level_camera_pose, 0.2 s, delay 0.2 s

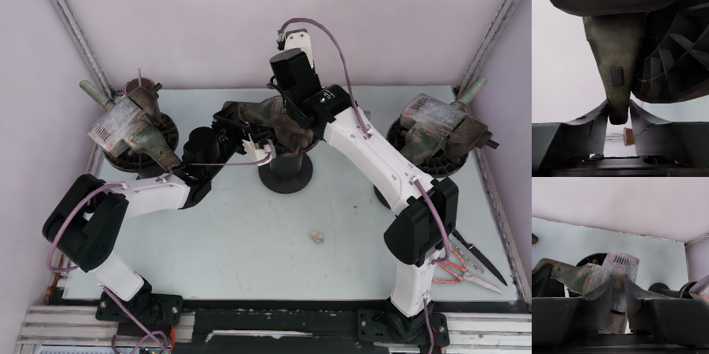R 51 654 623, 2 48 88, 99 -15 6, 24. L -98 729 632, 53 6 85, 11 98 -14, 39. Camera 967, -3 85 52, 100 4 0
R513663406502548588599485506024 L475682408553506585511598486039

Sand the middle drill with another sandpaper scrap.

R511666400501549587598484508000 L475682408553506585511598486000
